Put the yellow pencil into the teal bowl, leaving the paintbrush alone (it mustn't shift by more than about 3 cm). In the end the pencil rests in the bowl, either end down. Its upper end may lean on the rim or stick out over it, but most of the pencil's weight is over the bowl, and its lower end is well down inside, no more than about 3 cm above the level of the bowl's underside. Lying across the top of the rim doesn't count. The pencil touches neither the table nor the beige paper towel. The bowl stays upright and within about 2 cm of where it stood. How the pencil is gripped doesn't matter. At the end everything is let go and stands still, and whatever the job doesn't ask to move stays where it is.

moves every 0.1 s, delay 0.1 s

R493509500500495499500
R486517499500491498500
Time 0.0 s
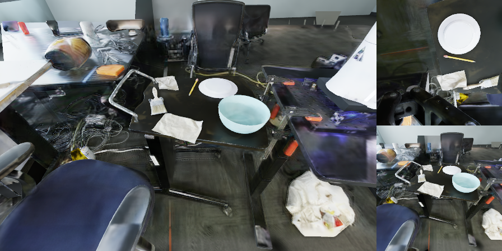C544 R559487414483598513487511401088e672411345

R476528499500485498500
R470536500500481497500
R472533501500482497500
R471535503500482497500
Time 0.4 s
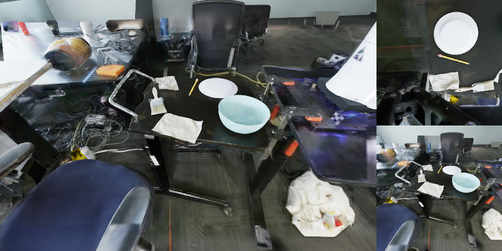C544 R552495412484598511502511401088e667408349

R470535503501481497500
R471532504501481497500
R470534504500480497500
R469535505500480497500
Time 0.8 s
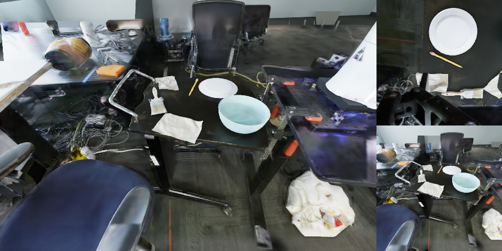C544 R545506411485599508520511403088e656403356

R469532506500481497500
R468534506500481497495
R466535506500480497495
R468533506500481497500
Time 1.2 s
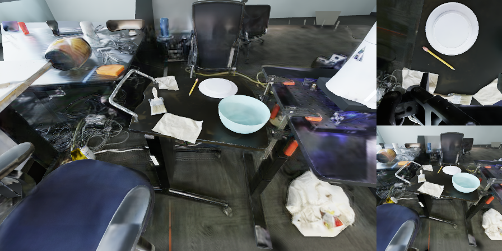C544 R539515411486599505536510407085e645401360

R468535507501481496493
R467537508501480496493
R469535508501481497495
R468537509502481497492
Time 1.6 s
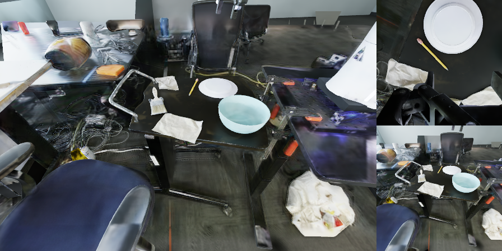C544 R531527409489599502556507417076e627400363

R468538509502480497492
R470536509502481497492
R469538509503481497492
R469540510503480497492
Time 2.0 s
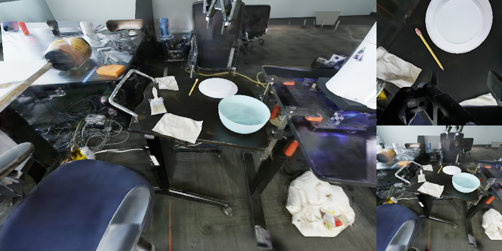C544 R524538409492600500570506429066e609402361

R470538508502481497493
R469540508502480497494
R469542509502480497493
R471539509501481498494
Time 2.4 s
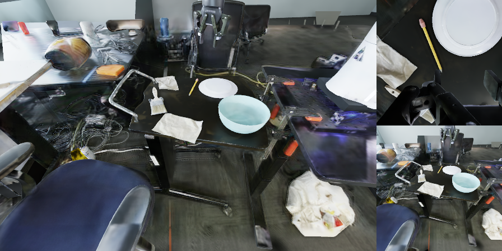C544 R518549409496600500583503444053e594408359

R473537509501483498500
R476533509501484498500
R478529508501486499500
R479524507500488500500
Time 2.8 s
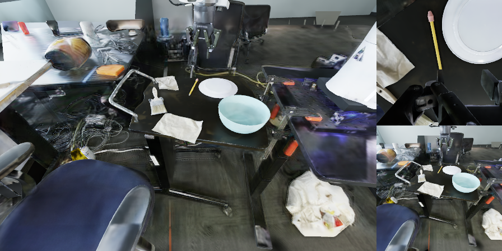C544 R513559409500600500591500458053e583415359

R483517506500491501500
R484514506500493501496
R486511505500494501500
R487509505499495501500
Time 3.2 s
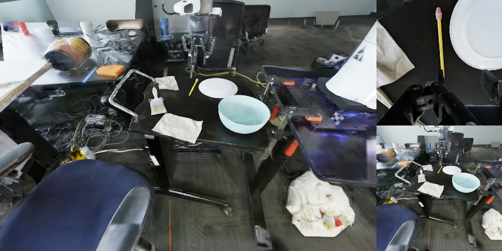C544 R510565410501600501594499465049e577419360

R487509504499495501500
R488509504499495501500
R488509504499495501500
R489508504499496501500
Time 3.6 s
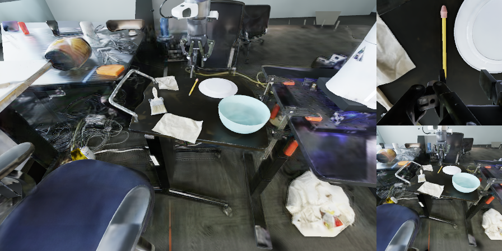C544 R509567410502600500595499470049e575421360

R491505504499497502500
R492503504
R493501503
R493500503
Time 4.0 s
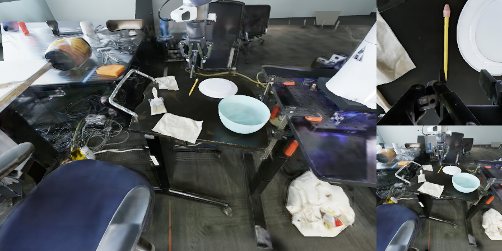C544 R508569410502600500596498472049e574422361

R492499503
R494500503
R496500502
R498501501
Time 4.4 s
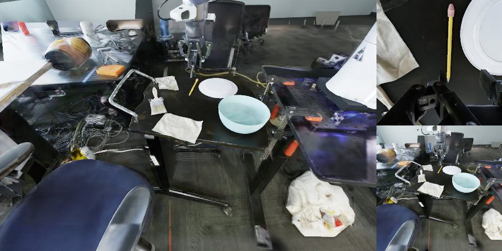C544 R506568410500600500596500472049e574422361

hold
hold
hold
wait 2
R499510500500500500487
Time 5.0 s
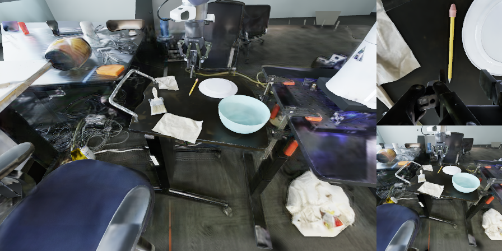C544 R506569410500600500596500472049e573423362

R498520499500500500487
R496535499500500499485
R495544500501500499495
R495537501
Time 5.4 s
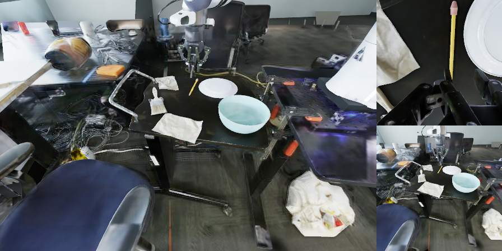C544 R506575410500600499596500472031e570426363

R495536502
R495531502
R495527502
R496519502
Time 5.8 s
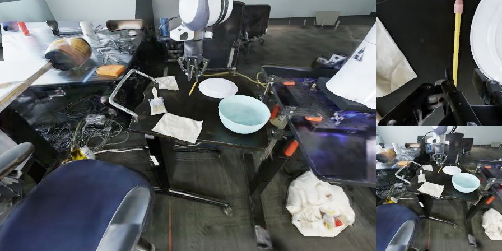C544 R505584409501600500596499472032e565432364

R496517502
R496514502
R497513501
R498512501
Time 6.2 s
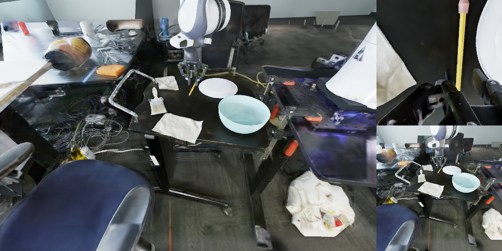C544 R504590410501600500596499472032e563437366

R498510501
R498510501
R498510501
R499510501
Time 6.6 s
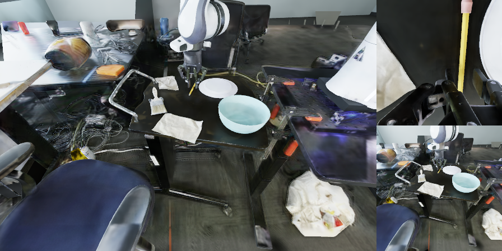C544 R504593410501600500596499472032e562439367

R499507501
R499504501
R498501500
R498500500
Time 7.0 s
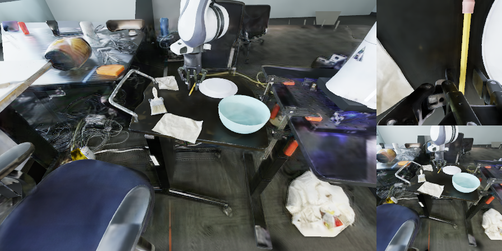C544 R504595410501600500596499472032e561440367

hold
hold
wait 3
R501499500
R501499500500500500468
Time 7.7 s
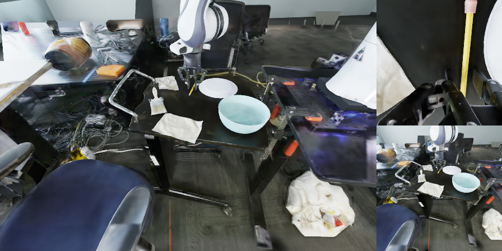C544 R504595410500600500596500472032e561440367

R501499500500500500468
R501499500500500500471
R500499500500500500481
R500499500500500500490
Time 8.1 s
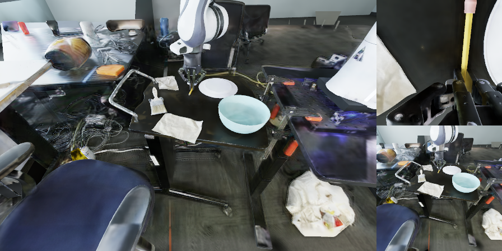C544 R504595410500600500596500472006e561440367

R500499500500500500495
R500499500500500500495
R500499500500500500495
R500499500
R500499500
R500499500
R500499500
R501489499
R502479498
R508466490501501500495
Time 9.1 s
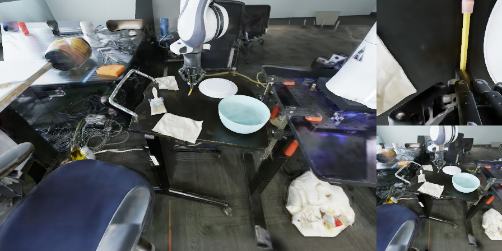C544 R503594410500600500596500472006e562439366

R516455482501501498495
R530450467504503496495
R541448454507505494495
R546455447508507493495
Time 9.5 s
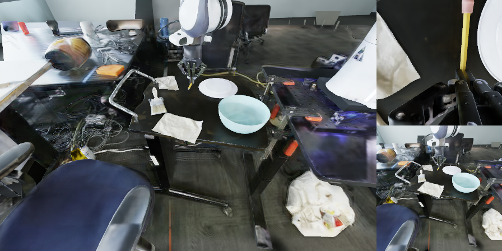C544 R505583406500600504596501471006e566431360

R547462447509507493495
R546468452510508494495
R536477470507506496495
R534480473508507496495
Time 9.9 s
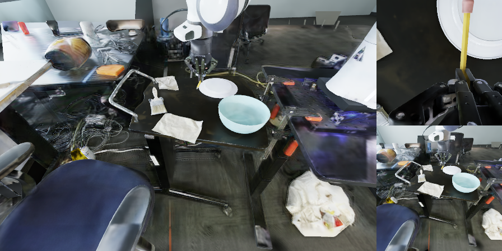C544 R515575391506599512594499467006e573422347

R533481474509507496495
R536480469510508495495
R538480461510508495495
R540481457510508495495
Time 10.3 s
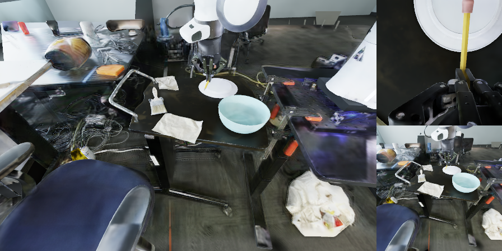C544 R522571384510597522592499462006e580418337

R541481458510509494495
R532485471507507496495
R531486472507507496495
R533486472507508496495
